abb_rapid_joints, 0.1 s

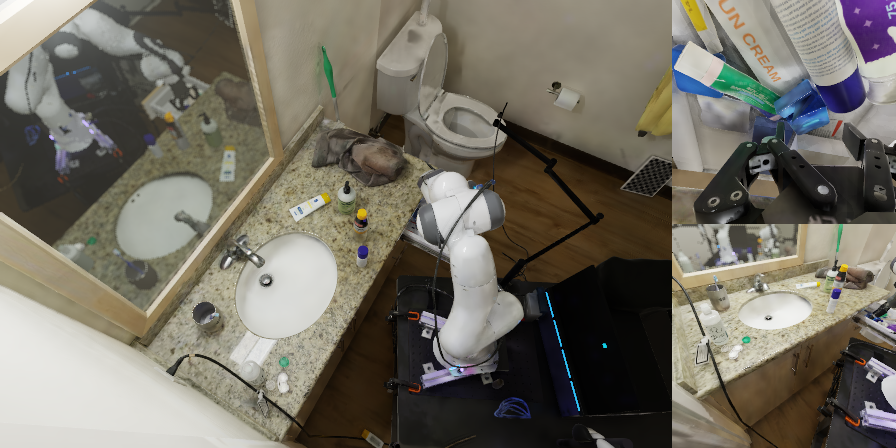R joints -56 33 -27 -129 78 144 -137, 515 91 -85, 10 38 -92, -97 24 -1, 64. Camera -328 379 1484, 46 3 -89, 6 -100 -1
MoveAbsJ [-56.4,33.2,-26.7,-128.9,77.5,144.4,-136.9], vmax, fine, tool0;
g_MoveTo 64.3;

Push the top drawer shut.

MoveAbsJ [-54.4,26.2,-29.3,-132.9,71.8,144.6,-130.7], vmax, fine, tool0;
g_MoveTo 64.5;
